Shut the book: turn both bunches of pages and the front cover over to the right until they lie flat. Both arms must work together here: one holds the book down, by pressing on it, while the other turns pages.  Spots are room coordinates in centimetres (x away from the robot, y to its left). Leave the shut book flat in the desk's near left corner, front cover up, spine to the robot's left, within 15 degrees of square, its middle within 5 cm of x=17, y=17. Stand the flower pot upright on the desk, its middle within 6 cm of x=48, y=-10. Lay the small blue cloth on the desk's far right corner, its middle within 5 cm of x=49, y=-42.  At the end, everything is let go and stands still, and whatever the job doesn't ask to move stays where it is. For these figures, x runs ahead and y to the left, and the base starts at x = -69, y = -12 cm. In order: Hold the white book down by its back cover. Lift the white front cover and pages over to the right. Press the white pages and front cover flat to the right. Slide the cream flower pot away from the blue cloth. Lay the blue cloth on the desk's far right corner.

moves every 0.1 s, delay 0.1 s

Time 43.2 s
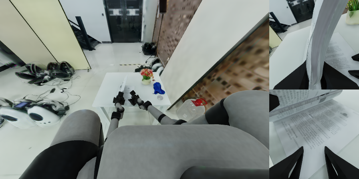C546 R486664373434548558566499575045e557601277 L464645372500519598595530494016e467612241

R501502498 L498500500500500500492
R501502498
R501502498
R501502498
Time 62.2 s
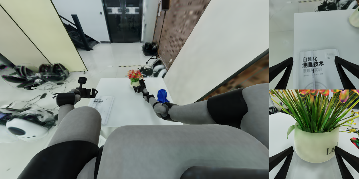C546 R504643406445517582583499556089e544587295 L414612352508564577600500490088e441603241

R490502503 L500498500
R490501503
R491503502
R494503502e501504502
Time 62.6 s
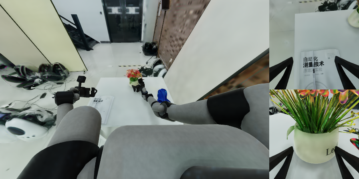C546 R500640407445517582583499556089e541586295 L414610352507564577600500490088e440602241

R497503501e502504501
R498503500e504503501
R498501500e505503501
R498501500e506503500
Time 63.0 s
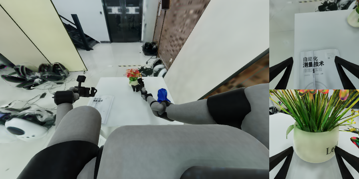C546 R500641407445518582583499556089e540586295 L414609352507564577600500490088e440602242

R498501500e507503500
Re507503500
Re507503500
Re507504500
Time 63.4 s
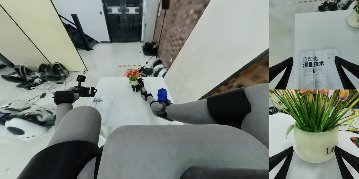C546 R500640407445518582583499556089e541584297 L414609352507564577600500490088e440602242

R495494493502498503500
R508496488502500502500
R526495483504501500500
R532495491504503500500
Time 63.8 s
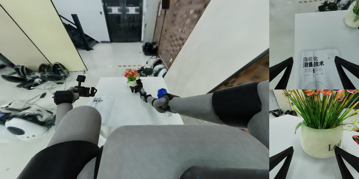C546 R499638402442513580581501559089e545576302 L414609352507564577600500490088e440602242

R526495486503503501500
R523492478503503503500
R518496483
R527497490500505500500 Le497490495
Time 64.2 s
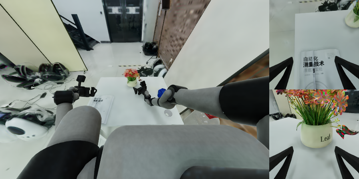C546 R506637394442510581581502558089e550568307 L414608352507564577600500490088e439601241

R520495494498505499500 Le499484493
R524498488497505499500 L497500500
R518494490496504499500 L499501499
R513497492496504499500
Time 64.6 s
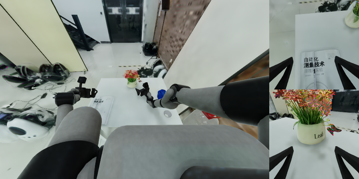C546 R513641392446511583584501555089e552569307 L414613352508563577599501490088e440602240

R520500492495506499500
R517500491493506499500 L500503500
R526504489492508498500 L501505499
R520498490492506498500
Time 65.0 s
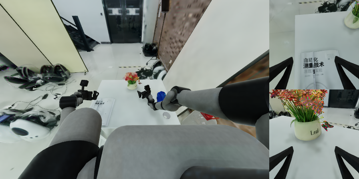C546 R518648389451517586587503549089e554571306 L413621352508563577600500490088e441603238

R514497492493504498500e508481497
R508497495496503499500 L500503499
R518502492495505499500 L500504499
R518505491494505498500 L501507500
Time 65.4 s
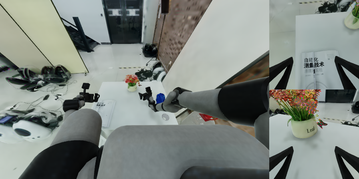C546 R521653388454523586589505546089e556572305 L413626353507563578600501490088e443604237

R514503493496504498500 L501505499
R507500497
R504502498
R504503498 L500503501
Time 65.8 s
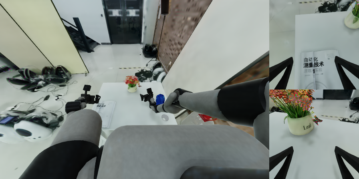C546 R524656387457526586590505543089e556573304 L413630352507563577600500490088e444604236

R504503498 L500504500
R504503497 L500502500
R503502498
R502501498
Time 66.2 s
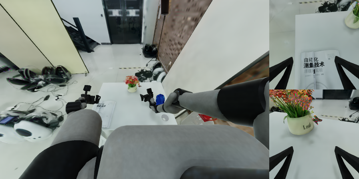C546 R524657386458526587590505543089e556573304 L413631352507563577600500490088e444604236

R502501499
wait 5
R504499502e501499500
R515498507501503498500e503499500
R532495515502506495500e505499500
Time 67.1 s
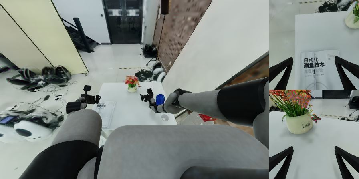C546 R527658386459527587591505541089e557574304 L413631353507563577600500490088e444604236

R549491523503509493500e508498500
R563485529505511491500e511498500
R573478533506513490500e513498499
R578469536507515490500e514497499
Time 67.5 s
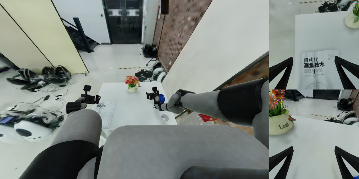C546 R549655396476527593596493526089e561574304 L413631353507563577600500490088e444604236

R581459537509516491500e516496498
R578448537510515492500e517496498
R572442535510514493500e518495497
R562438532511513494500e520497495
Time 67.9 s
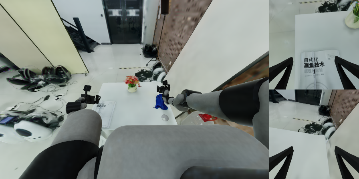C546 R581639409501518598598481503089e568573303 L413631352507563577600500490088e444604236

R550437528511512496500e523498492
R542441522508511499500e527498490
R532447516506508502500e528494490
R519459510503506504500e525493491
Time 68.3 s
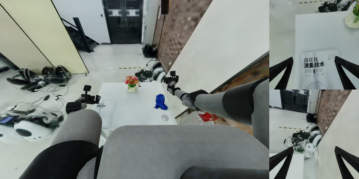C546 R597617419515507599597481486089e576572300 L413631352507563577600500490088e444604236

R502470506501503505500e523493491
R489483500497501506500e522492490
R481497493492500508500e523491489
R477510484489499508500e523490488
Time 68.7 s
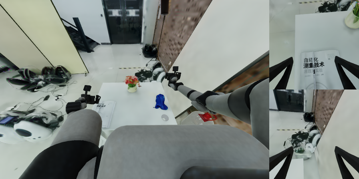C546 R593612418518515597598490483089e585569296 L413631352507563577600500490088e444604236

R475521475485498507500e523489487
R473532464482499507500e522488487
R473538453479501505500e520486487
R477534444477503503500e524495480
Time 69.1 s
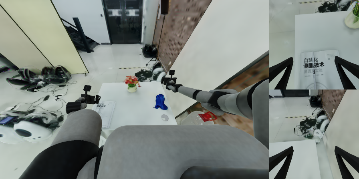C546 R581631405507540591600499492089e590561295 L413631352507563577600501491088e443605236

R483528435475504502500e538508467
R495531424472504500500e551520455 Le501498500
R504537412470504498500e562532445 Le502492499
R502531417473503499500e570546440 L500498499e503488499
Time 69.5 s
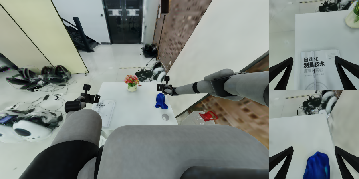C546 R574643379507568573600500490089e585544298 L413630353507563577600500490088e443605237

R488515443482500502500e576562437 L501493500
R480505465488498503500e578572436 L500496500
R489506474491498501500e580580435 L499502500e502498500
R495509483494499501500e581588435 L500506500e504492499
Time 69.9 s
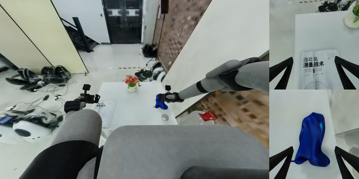C546 R570648360506582557600500490089e584534298 L413628352507563577600501491088e443602236

R497505490497500501500e582588435 Le504489500
R497498497e581585435 L500494499
R497496501e580585435 L500496500
R497498502e580588435 L499502500e502498500
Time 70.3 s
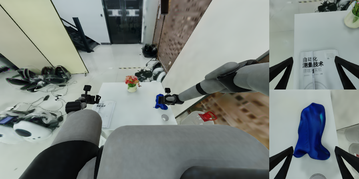C546 R569649357505584554599500490089e584535298 L413628352507564577600500491088e443602236

R499503501e581592435 L500507501e504493500
R500502499e581589435 Le505489500
R496496498e581584435 L500494499
R495495503e580585435 L500496500
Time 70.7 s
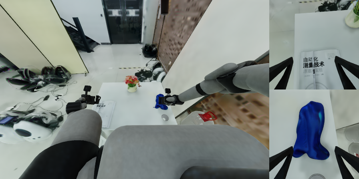C546 R570652356505585553600500490089e584537298 L414630352508564577600500490088e443604236

R500501504e581591435 L499502501e502497500
R503507500e581595435 L501507500e504493499
R501504495e582589435 Le504489500
R498495498e581582434 L500493499
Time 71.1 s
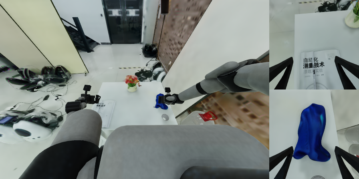C546 R571654356506585553599499490089e584537298 L413631352508563577600500490088e443606236

R497493505e580584435 L500497500
R501500504e581590435 L499503501e503498501
R503508498e582594435 L500507500e504493500
R501505494e582590435 Le504489500
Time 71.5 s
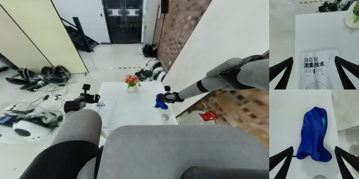C546 R570652357506584554599499490089e584534298 L413630353507563577600500490088e443605236

R498494499e581582434 L500493500
R497492506e580583435 L500496501
R501500504e581590435 L499503500e503498500
R504508498e582595435 L500506500e505493499
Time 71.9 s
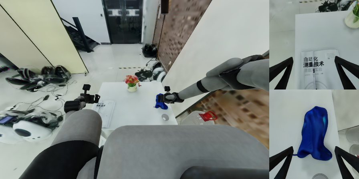C546 R569648359505583555600500490089e584532298 L413627352507563577600501491088e443602236

R501505494e582590435 Le504489500
R498494499e581582434 L501495499
R497492505e580583435 L501496500
R501500504e581591435 L499502501e503498501
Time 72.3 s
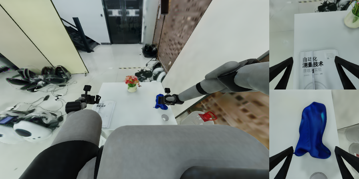C546 R568648358505584554600501491089e584535298 L414628352507564577600500491088e443602236

R504508498e582595435 L500506501e504493500
R502505494e582590435 Le504489500
R498495498e581583435 L500493500
R497492505e580584435 L500496500
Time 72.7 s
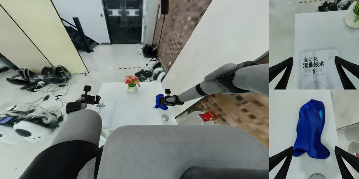C546 R570652356505585553600500490089e584538298 L414630352508563577600499490088e443604236

R500500504e580591435 L498503500e503498500
R503508498e581595435 L500507500e505493500
R501505494e581590435 Le505489500
R496495499e581583435 L501494499
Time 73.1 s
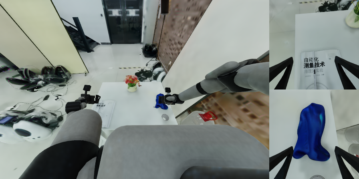C546 R571654355506585552599499489089e584537298 L413631352507563577600500491088e443606236

R497492506e580584435 L501496500
R501500504e581591435 L498502501e502498501
R503508498e582595435 L500507501e504492500
R501505494e582590435 Le504489500
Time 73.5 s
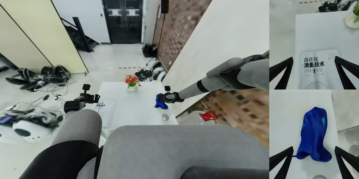C546 R571652357506584554599499490089e584534298 L413630352508563577600500490088e443605236

R497495499e581583435 L500493499
R497492505e580584435 L499496500
R501500504e581591435 L499503500e502498500
R504508498e582595435 L501508500e505493499
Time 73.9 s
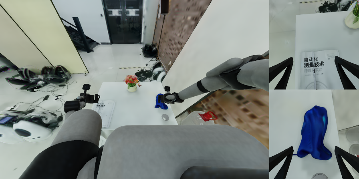C546 R569648359505583555600500490089e584532298 L413628352507563577600501491088e443602236

R502505495e582590435 Le505489500
R498495498e581583434 L500494499
R497492505e580584435 L500496500
R500500504e581591435 L499502500e502498500
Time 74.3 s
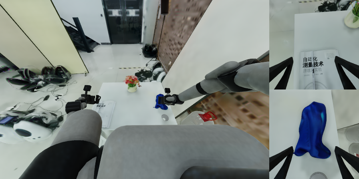C546 R568648358505584554600500491089e584535298 L413628352507564577600500491088e443603236

R504508498e582595435 L501507500e504493499
R502505494e582591435 Le504489500
R497495499e581583435 L500494499
R497492506e580584435 L499496500
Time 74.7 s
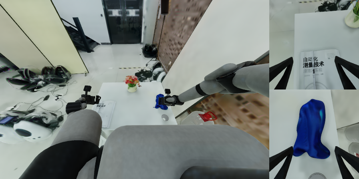C546 R570652356505585553600500490089e584538298 L414631352508564577600499490088e443604236

R501500504e581591435 L499502501e502498501
R503509497e582595435 L501507501e504493500
R502506494e582590435 Le504489500
R498495498e581583434 L499493500
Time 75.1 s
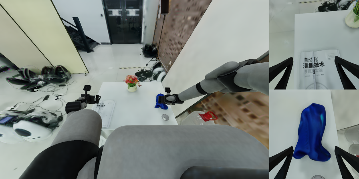C546 R571654355506585552599499490089e584537298 L414632352508563577600500490088e443606236

R497491506e580583435 L499496500
R500500505e581590435 L499502500e503498500
R504508498e582595435 L502507501e505493500
R501505493e582590435 Le505489500
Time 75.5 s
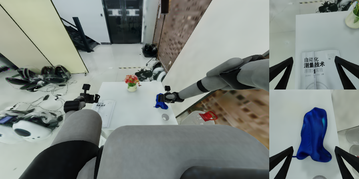C546 R571652358506584554599499490089e584534298 L413630353507563577600501490088e442604236

R497495498e581583435 L499494499
R497492506e580584435 L500496500
R501500505e581591435 L499502500e503498500
R503508498e582595435 L502507500e505493499
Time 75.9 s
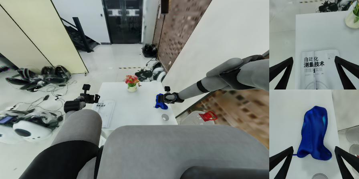C546 R569648359505583555600500490089e584532298 L413628352507563577600501491088e443602236

R502505494e582590435 Le504489500
R497495498e581583434 L499494499
R497492505e580584435 L499496500
R501500504e581591435 L498502501e503498501
